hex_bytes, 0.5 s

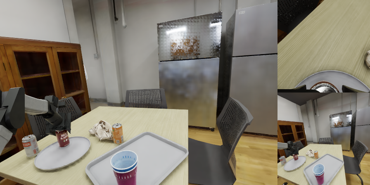R -476 377 721, -16 70 70, 97 -1 23, 74. Camera 452, -2 23 97, 100 8 0

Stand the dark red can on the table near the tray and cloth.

81A7FF7E98148057FC60F
